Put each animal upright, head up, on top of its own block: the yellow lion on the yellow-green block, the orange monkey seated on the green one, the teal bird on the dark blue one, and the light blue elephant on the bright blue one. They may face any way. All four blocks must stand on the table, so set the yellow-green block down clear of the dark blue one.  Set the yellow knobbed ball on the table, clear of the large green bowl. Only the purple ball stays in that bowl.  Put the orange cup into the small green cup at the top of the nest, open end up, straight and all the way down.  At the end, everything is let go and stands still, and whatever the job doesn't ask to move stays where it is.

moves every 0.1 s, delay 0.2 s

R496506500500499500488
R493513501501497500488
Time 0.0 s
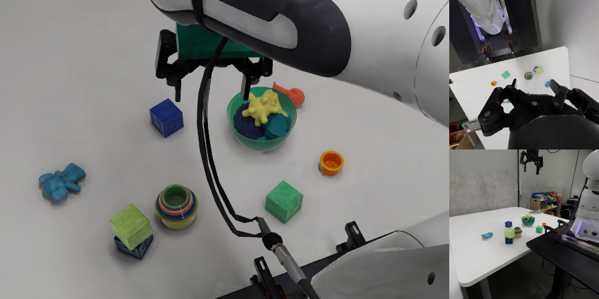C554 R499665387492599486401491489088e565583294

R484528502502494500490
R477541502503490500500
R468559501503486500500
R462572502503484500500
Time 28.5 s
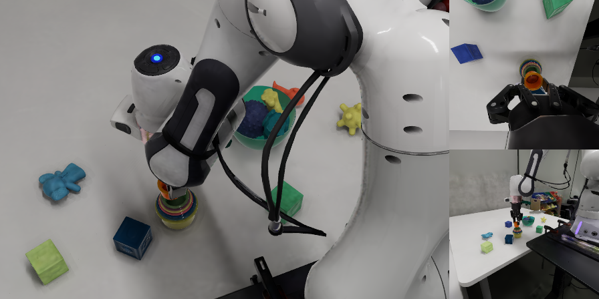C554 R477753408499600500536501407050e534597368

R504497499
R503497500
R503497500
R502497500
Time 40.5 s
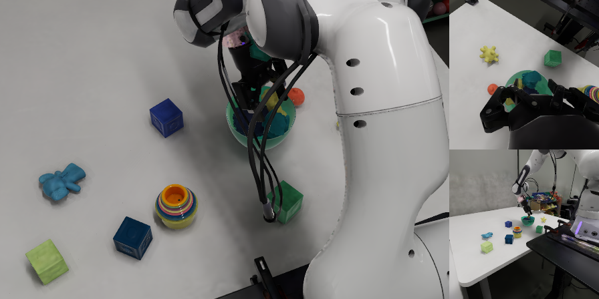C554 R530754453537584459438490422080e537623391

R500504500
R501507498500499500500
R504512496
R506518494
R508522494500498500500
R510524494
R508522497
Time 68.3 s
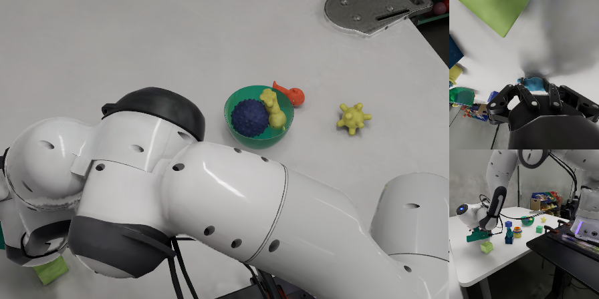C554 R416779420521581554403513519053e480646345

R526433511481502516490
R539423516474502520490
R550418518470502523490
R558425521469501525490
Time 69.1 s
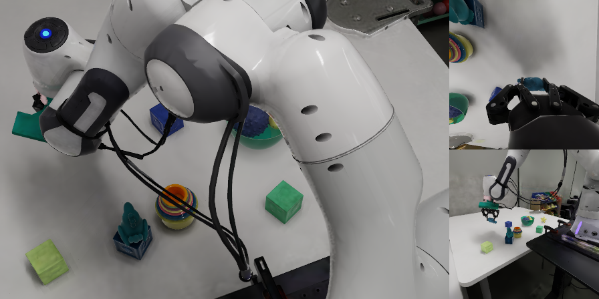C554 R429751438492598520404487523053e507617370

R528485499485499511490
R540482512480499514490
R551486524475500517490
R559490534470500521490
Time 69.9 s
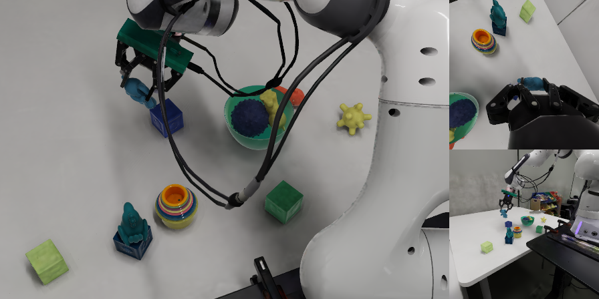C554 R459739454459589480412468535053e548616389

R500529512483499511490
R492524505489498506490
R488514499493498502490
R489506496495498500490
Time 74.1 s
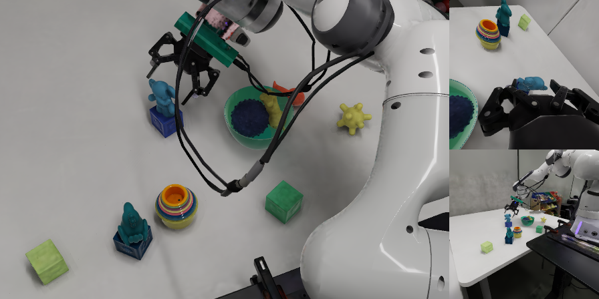C554 R471753464441569459421459545088e558645401

hold
hold
hold
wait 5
R503496501
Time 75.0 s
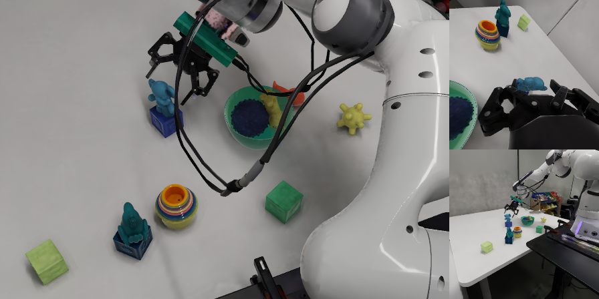C554 R470753464440569458421459545088e558645401

R506493501500499500500
R515488505502497502500
R525483508505494503500
R542479511514489507467
R556477514521484509467
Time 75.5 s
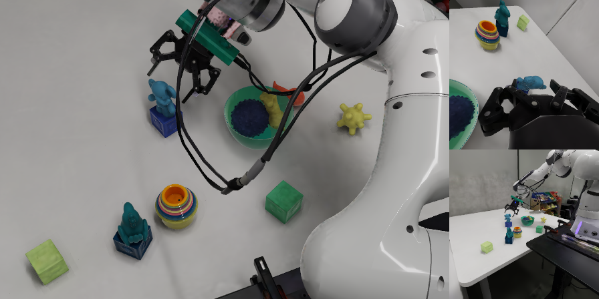C554 R472752465439568459422458546088e560644401

R571481512530478513469
R579486510537474515479
R583495508542471515488
R583502506545469514500
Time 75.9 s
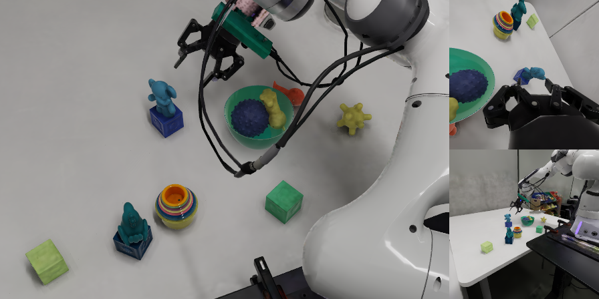C554 R487747471437569465423442525062e570641399

R581509506546468513500e553487477
R578513506547468512500e550495477
R575519507548468510500
R571523509549468509500
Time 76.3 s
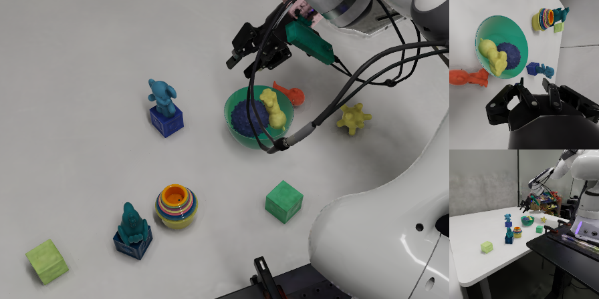C554 R513747476433571478433430475054e588638392

R564532510549468508500
R559540512549468508500
R547545511545471506500
R536546512540475506500
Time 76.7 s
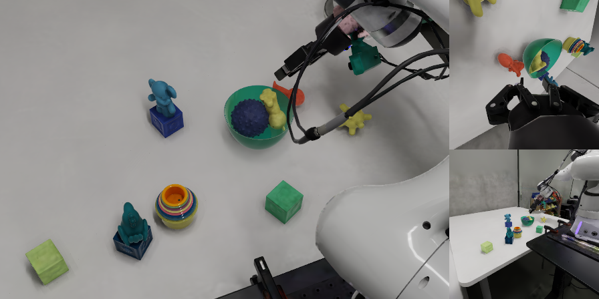C554 R535753478432573490451445433054e601640386

R522538512532481504500
R513531514525485503500
R505519513517490501500
R501510512511493500500
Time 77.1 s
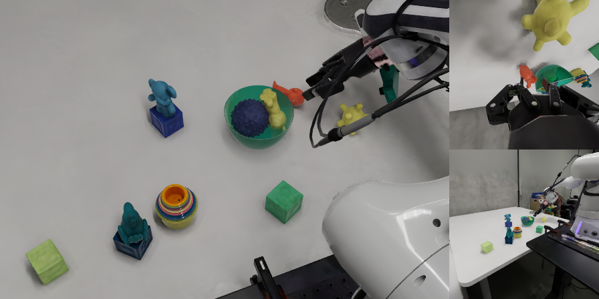C554 R549766478429570501475477406054e612653380

R500504510507496499500
R501502508505496498500
R502503507505497498500
R502504506504497498500
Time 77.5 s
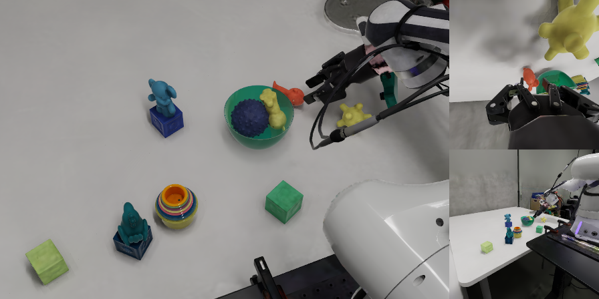C554 R550769479427568504480484403054e613658379

R502505505503498498500
R501505503
R500504502
R501504500
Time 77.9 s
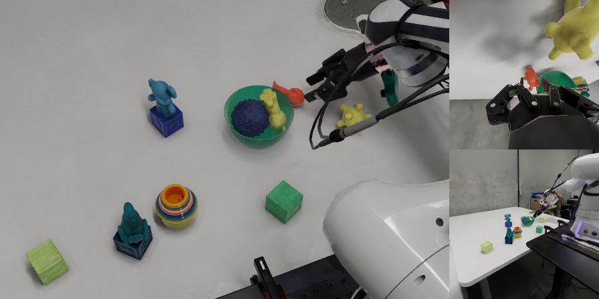C554 R550769481428569505482487403054e613658379

R501503499
R502502499
R502501499
hold
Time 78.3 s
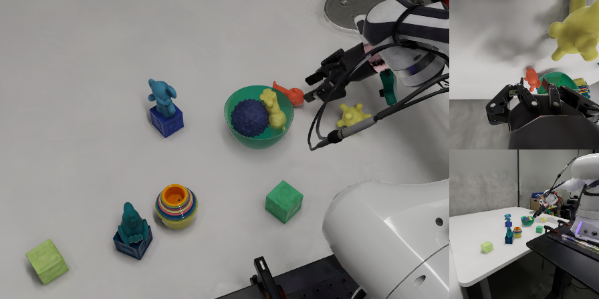C554 R550770481428569505482488402054e613659380

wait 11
R497501499
R495503499
R490508500
R486513500
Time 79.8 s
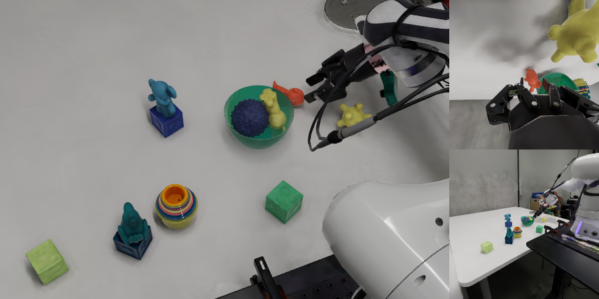C554 R550770481428570505482488402054e613659380

R483516501
R481518502
R484516502
R489513503e491507508
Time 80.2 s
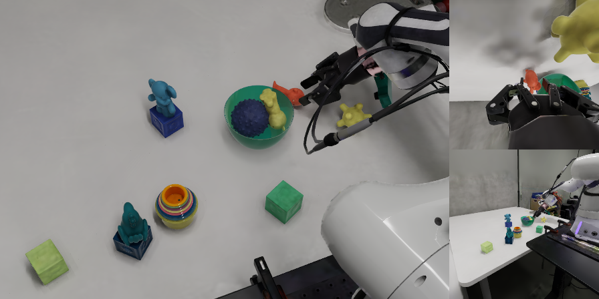C554 R547773481429570504483488402054e611660381

R495509504e493505506
R498505504
R499501504
R499500504
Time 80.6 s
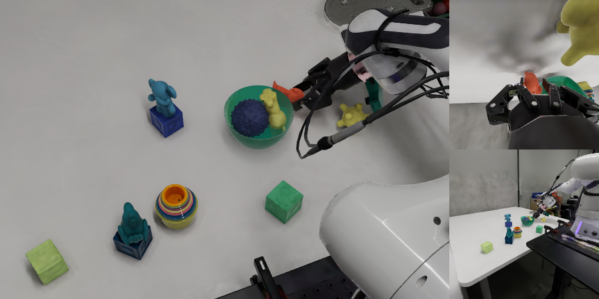C554 R543776480429570504483488402054e609661383

R499500503
R499500503
R499501502501500501460
R499502501500500501460
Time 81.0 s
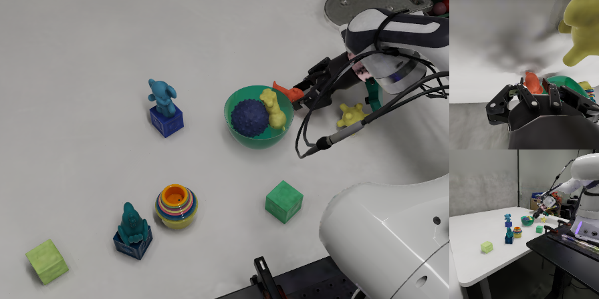C554 R543776481429570504482488402054e608661383

R499502501500500500460
R499501501500500500460
R499501500500500500467
R499501500500500500470
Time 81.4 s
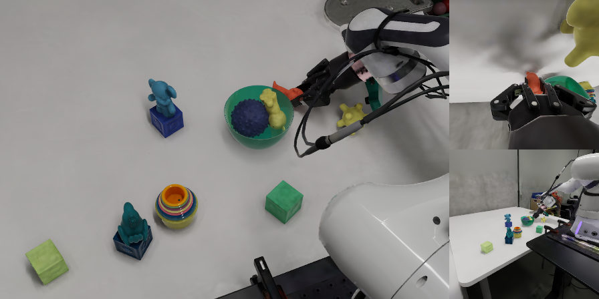C554 R543776481429570505482488402034e608662384

R499501500500500500470
R499501500500500500470
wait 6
R500498498499499501490
R501495497
R507485499
R514475502
R524455503496499499490
R532436502494500497490
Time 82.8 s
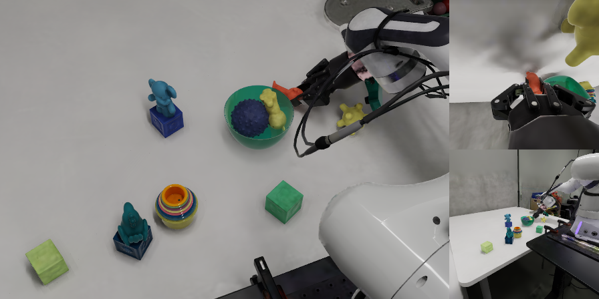C554 R543776481429570505482488402030e608662384

R535418494487503492490
R533408484481505487490
R521409464472509479490
R509414448467511473490e460386487
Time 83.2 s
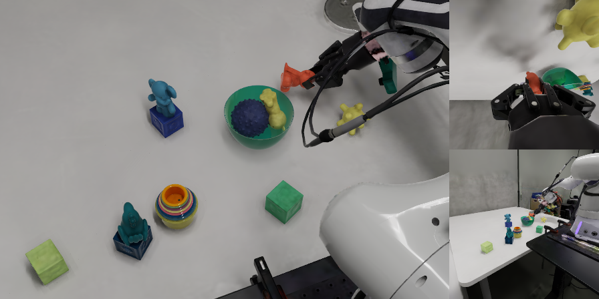C554 R551763486430572503480485403030e608652383

R496430430463514466490e444387486
R489444418462516461490
R485461409463519457490
R484472404465520456490
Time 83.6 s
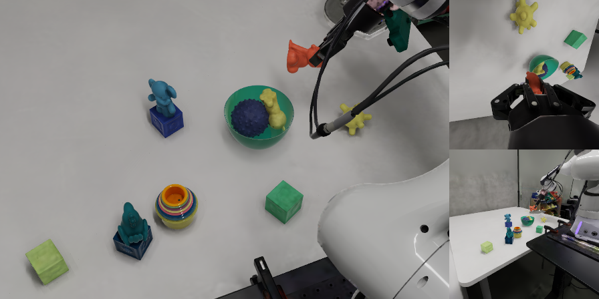C554 R550740477446583486466463413030e600628382

R487487400468521454490
R490497400470520452490
R495510401473520451490
R498517405475519450490
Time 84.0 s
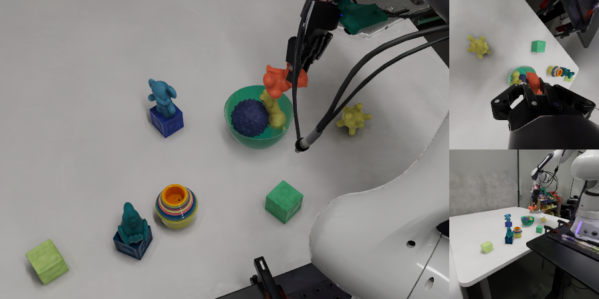C554 R537733454476589462437455437030e580610381

R505526412478517451490
R510532419481516452490
R515534435485513458490
R518534448487511464490e473529522
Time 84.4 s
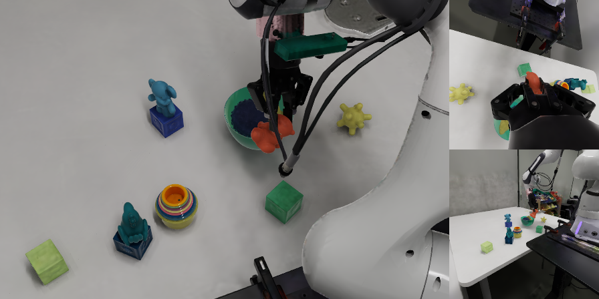C554 R530739427507580441412477459030e565608383

R520527465491508474490
R520518479494506481490
R518506490496504487490
R517498496497503490490
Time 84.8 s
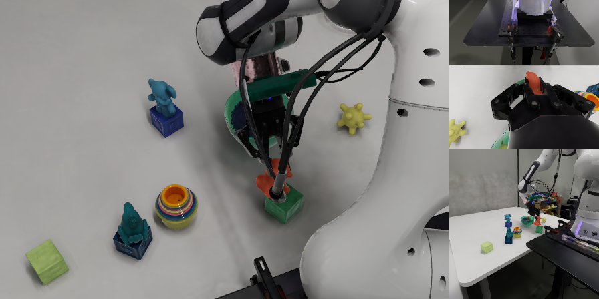C554 R530750412524568430405500468030e556615389

R516494498498502492490
R515493497498501493490
R514493495498501493490
R514494494498501494490
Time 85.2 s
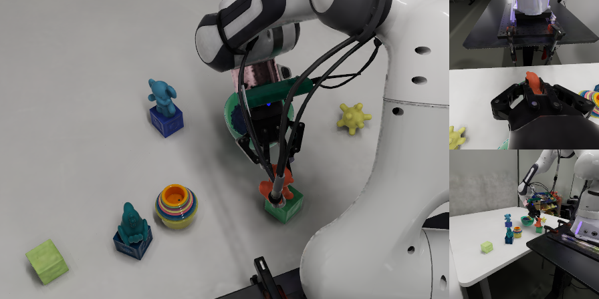C554 R531753411525566429405504470030e554618391

R511495495499501495490
R507497497499501497490
R504498498
R502499499
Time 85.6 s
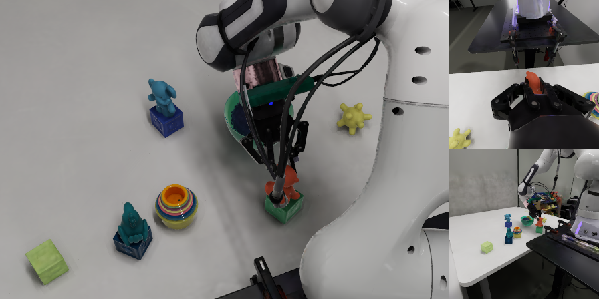C554 R534751411528564428405508470030e554618391

hold
hold
R498500499
R498500499
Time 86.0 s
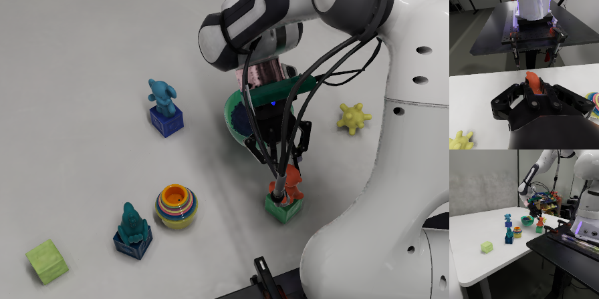C554 R535751410528563427405509471030e555618391

R498500499
hold
hold
hold
hold
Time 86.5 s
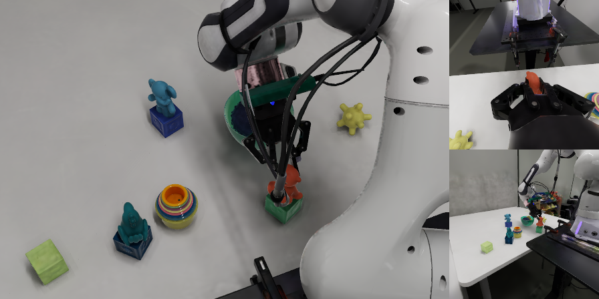C554 R535751410528563427405509471030e555618391

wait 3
R500501500
R500503500
R500506500
R500509500
R499511501
R499512502501500499490
R499511503
R498510505
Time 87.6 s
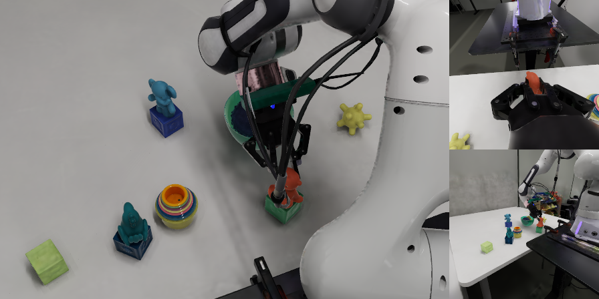C554 R535752409529562427405509470030e555619391

R497508506
R497507507
R497506507
R498506507
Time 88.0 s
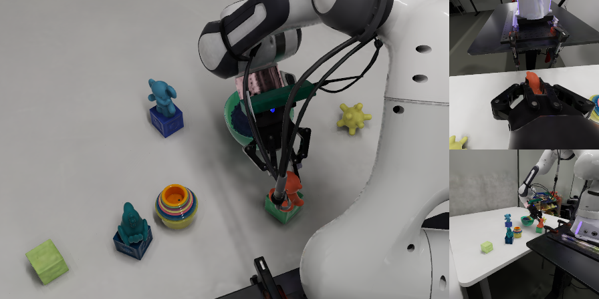C554 R535754408529561427405509470030e555620392

R498505507
R498505507
R498504506501500500532
R499503504501500500532
R500502503500500500532
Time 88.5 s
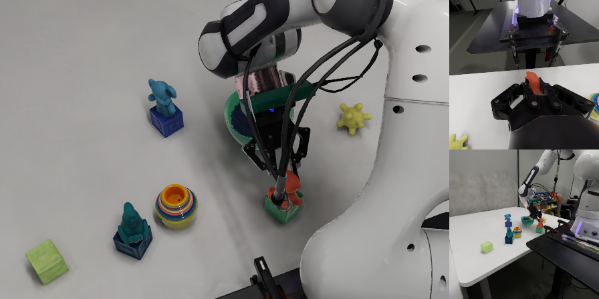C554 R535754409528562427405509470030e555620392

R500501501500500500524
R501501501500500500516
R500500500500500500507
hold
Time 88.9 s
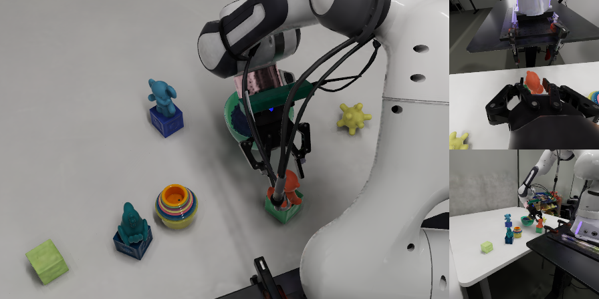C554 R534755410529563428405509471058e555621393

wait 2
R499496501
R498493503499500500500
R496488510499499501500
R494482516499498502500
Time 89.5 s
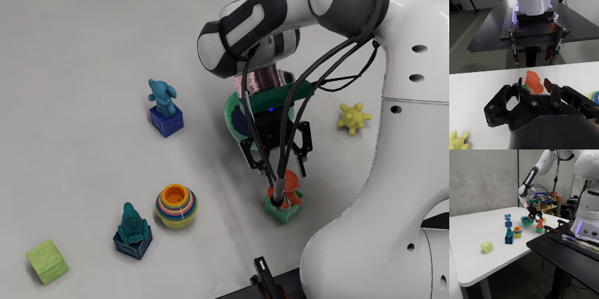C554 R534755411529563428405510470062e554621393

R492476522500493507500
R491473526501489512500
R492471528503480519500
R496470529505473524500
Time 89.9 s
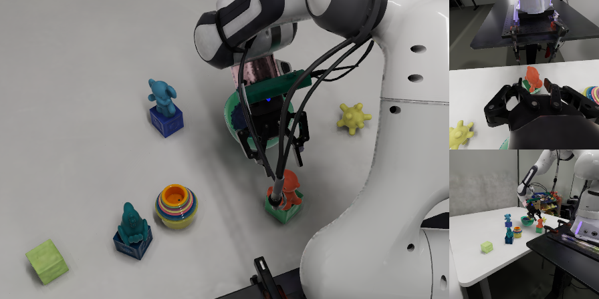C554 R533753415529565429405509469062e554621393

R499472529508467528500
R502475527510462530500
R504477524511458529500
R505478521511456527500
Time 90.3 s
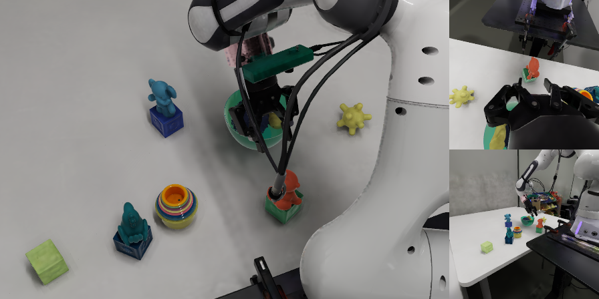C554 R529747428528576442417489445062e555616389

R505479520511454523500
R505480520512452521500
R504482520513450517500e509465467
R504483520513449515500e507468468
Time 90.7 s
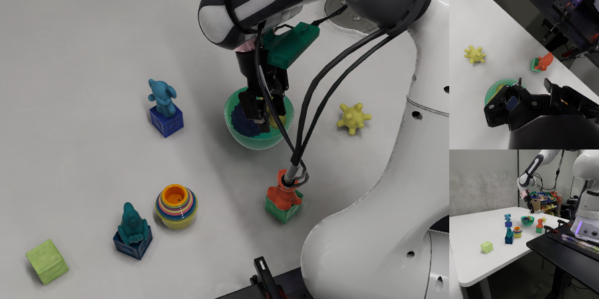C554 R528743438525590464452479415062e560607383

R504485520513448511500
R503487521514448508500
R503491521514448504500
R502496521515448502500
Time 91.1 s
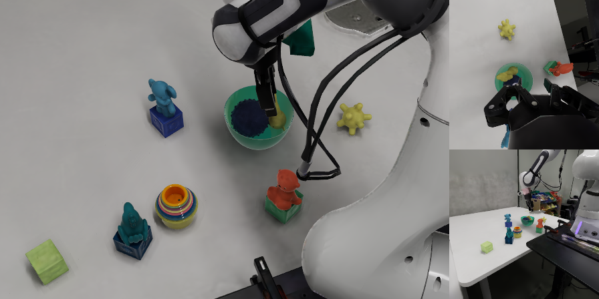C554 R527740449522597490502489401062e563601377

R501502519515448498500
R502507518515449496500
R502513514515450492500
R499519512515451489500
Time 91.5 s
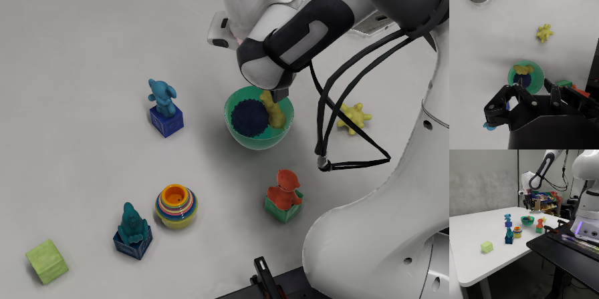C554 R527741458518597518552506415062e564600376

R496525508515453487500
R493528506515455486500
R491527506514461487500
R491524507513466488500e491517516
